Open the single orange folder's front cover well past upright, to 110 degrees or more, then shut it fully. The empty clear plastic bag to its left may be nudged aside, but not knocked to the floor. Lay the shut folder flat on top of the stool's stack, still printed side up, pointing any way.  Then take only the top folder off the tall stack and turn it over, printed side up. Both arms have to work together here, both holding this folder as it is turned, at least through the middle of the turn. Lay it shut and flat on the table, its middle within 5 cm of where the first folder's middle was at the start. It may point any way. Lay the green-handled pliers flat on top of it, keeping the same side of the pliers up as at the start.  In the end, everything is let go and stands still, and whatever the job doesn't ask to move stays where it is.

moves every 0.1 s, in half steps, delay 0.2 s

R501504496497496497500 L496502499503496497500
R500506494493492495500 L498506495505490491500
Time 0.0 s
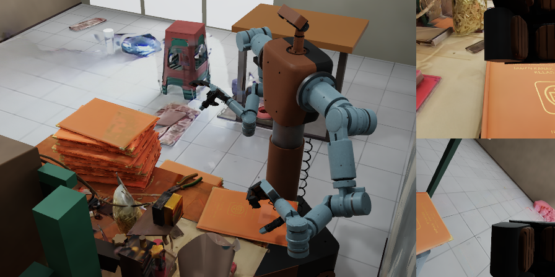C534 R488786750428564471535497406145e562780771 L542783544429564471463501593147e605761535

R507514488485484490500 L493510491511480487500
R512522481478476485500e556486532 L488512487515472484500e524500494
R516528476474468479492e561480547 L486514486518466481494e526500493
R521534474471466476492 L489516483519466477494
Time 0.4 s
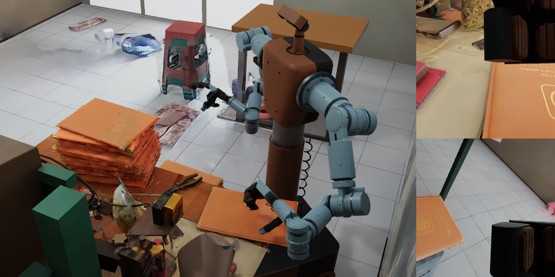C534 R489788747435564460543488411145e565779775 L539783543436569467453498588147e605762535

R521534472468464477495 L484516485519466479500
R521534472468464477500 L484514485518466481500
R521532472469464475495 L484514485520466480500
R519532473471462476500 L484514485520466480500
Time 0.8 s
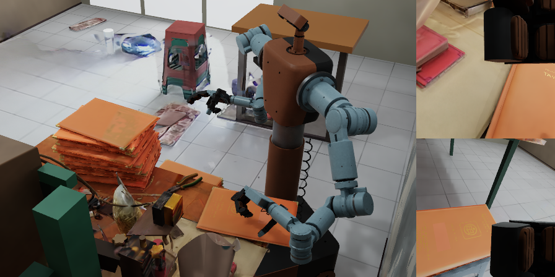C534 R493795741459560431559460430134e574774788 L535786540456582464431495573140e608763536

R519532473470462478500 L484516485518466481494
R519534473470464478500 L485516484519466479494
R520532471471464476491 L485514484519466479500
R518530468471464476491 L484514485518466481500
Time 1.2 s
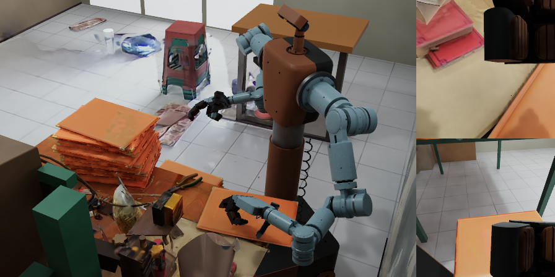C534 R497802734491545411566436461128e573767805 L531788536478592468414497552136e608766539

R516524459471466476495 L486516486519466479500
R515520450473466475500 L484516485519466479500
R511512438472466472493 L484514485518466481494
R509508431473468469495 L486514486518468481494
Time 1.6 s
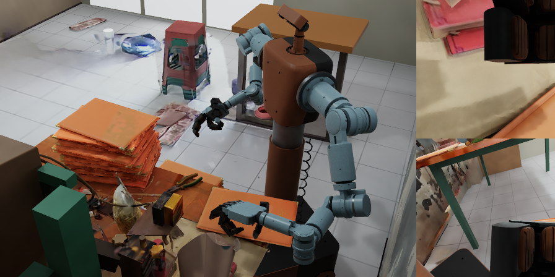C534 R502809725522521405557418495116e563760817 L526790533499598479404505528134e608768542

R507500419474470467493 L489514489515474484500
R505496412472470466495 L491510490511480487500
R505494408472472466494 L496508494507486492500
R505492408474472467495 L500508496504492495500
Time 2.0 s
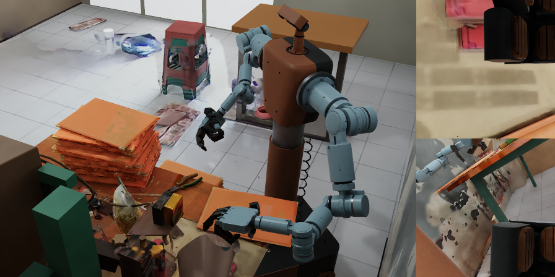C534 R505810708546493411532409524102e550760817 L523792530514599492401515508128e608770544

R511488408477476464493 L503506499503496497500
R514486411484482464500 L504506500
R522482412491488462494 L504504500
R529478413496494460495 L504504501
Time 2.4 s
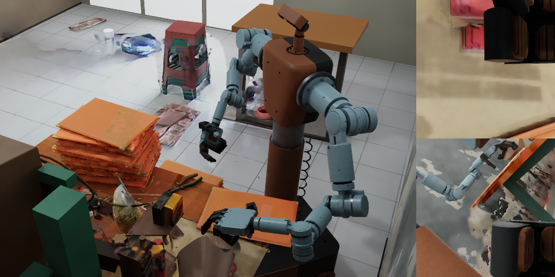C534 R509810689555464425500410543089e533764808 L522792529517598495402517503128e608770545

R537472413501500458494 L504504501
R543470416506504457500 L504506500
R552466415510504457495 L504504500
R553466415513504456500
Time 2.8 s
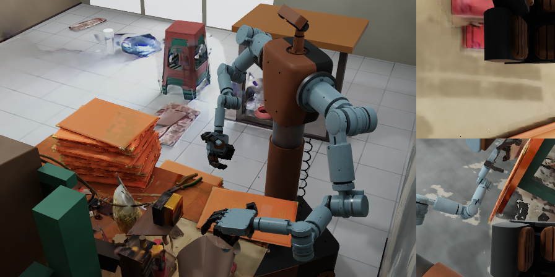C534 R515807671542448426471415544078e518766793 L522792529517598495402517503128e608770545

R552464415511506455494
R551466417513506456500
R548468424511506459500
R544470429510506463500
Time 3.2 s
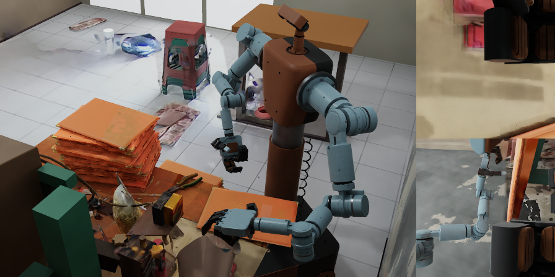C534 R527801653519445419445425538067e513768773 L522793529517598496402517503128e608771545

R535476443508504469493
R528480455505502476493
R517486472504502484500
R511490483504500491500
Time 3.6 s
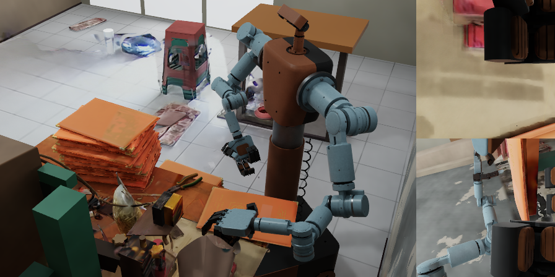C534 R535797641503448415430438536061e512767758 L522793529517598496402518503128e608771545

R503496493
R499496497
hold
hold
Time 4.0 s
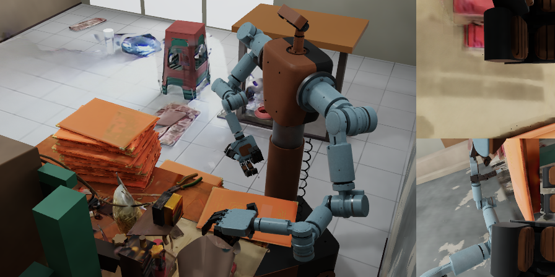C534 R538795637498451413425443534057e512766752 L522793529517598496402518503128e608771545

hold
L500508500
L498518499
L499536502
L500548504
L503534520
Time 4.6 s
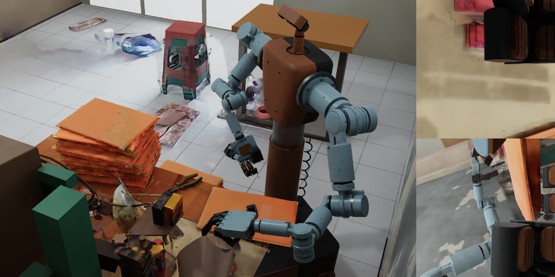C534 R537795636498451413425443534057e512766752 L522794529517598496402517503128e608771545

L503514531501504498500
L498504538500510500500
L494500538500516500500
L491500540500518500500
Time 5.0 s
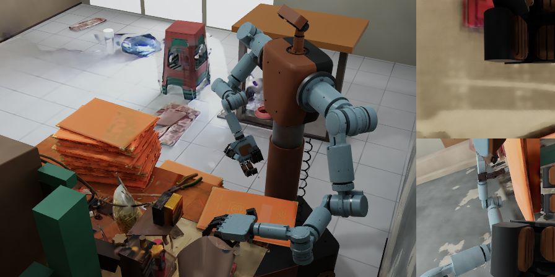C534 R537795636498451413425443534057e512766752 L523801533517598495402518504128e609773549

L491500540500516500500
L493500540500516500500
L493500540500516500500
L493500540500516500500
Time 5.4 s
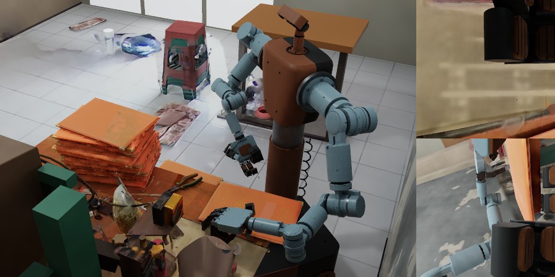C534 R537795636498451413425443534057e512766752 L521801542517598493403518516127e606773549

L494500538500516500500
L494498532500512500500
L496498526500510500500
L498500516500506500500
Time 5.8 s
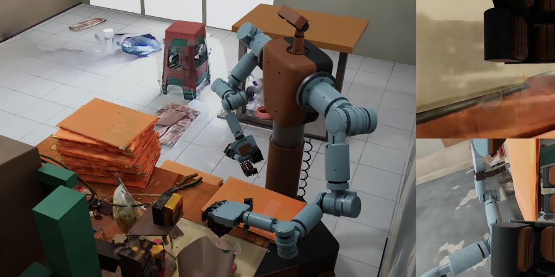C534 R537795636498451413425443534057e512766752 L520802550516598491405518527127e603772550

L498500510500504500500
L500500506
hold
hold
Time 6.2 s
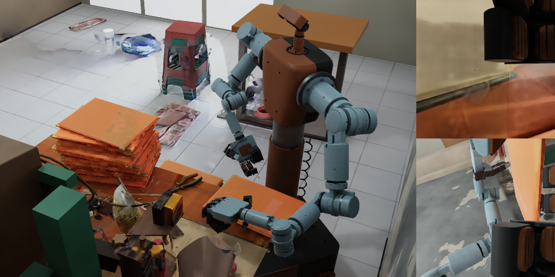C534 R537795636498451413425443534057e512766752 L519801553515598490407518531127e602772550

hold
R498500493
R497500486
R495500474
R492500465
R489498466
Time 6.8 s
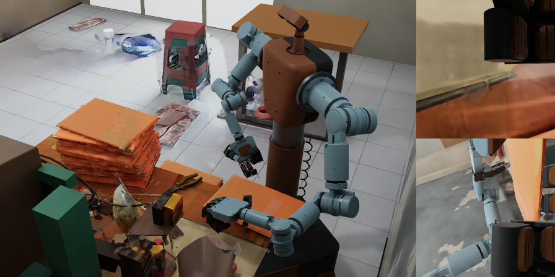C534 R537795635498451413425443534057e512765750 L519801553515598490407518532127e602772550

R488498470
R489494479
R491490484
R493482489497502501500
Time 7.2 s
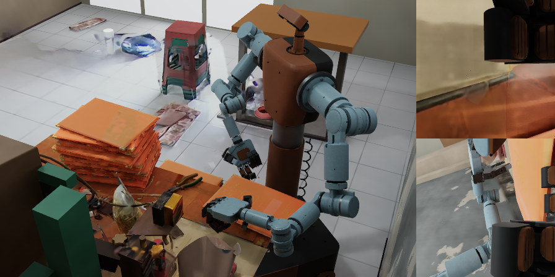C534 R535795628498451413425443534056e512763745 L519801553515598489407517531127e602772550

R496474494
R497476497496502500496
R500480496494502500500
R504488495487504499492
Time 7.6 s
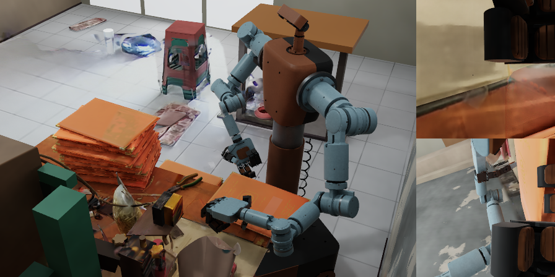C534 R535791626498449414426443535054e512763743 L519801552514598489406517531125e602772550

R504496495483506500493
R505500493481508499488
R506498489479508499491
R508494486479508499487
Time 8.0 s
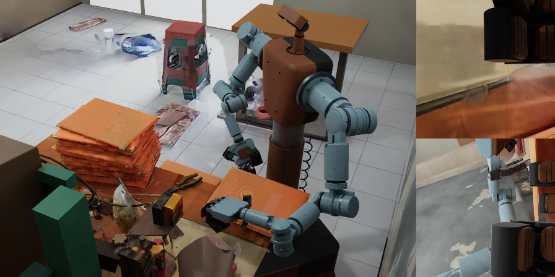C534 R535788625496440420427447544039e515766745 L519801552514598489407517531125e602772550

R507490481480508497491
R505490481484506498491
R502492484485504499495
R502494490490502498500
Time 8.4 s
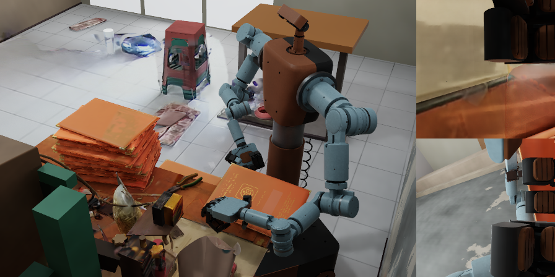C534 R536787621490429430429456555020e521770747 L519801553515598489407517531125e602772550

R500496494
R498490493
hold
hold
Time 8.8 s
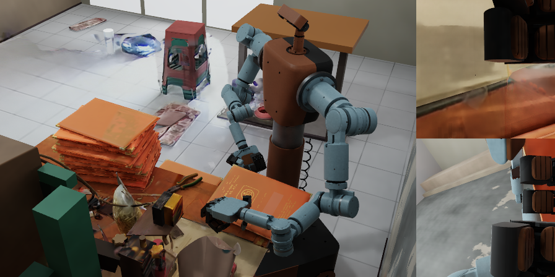C534 R537786620489426434430459558015e524771747 L518801552514598489406517531124e602772550

hold
L505488493
L508474486
L524452475503500503500
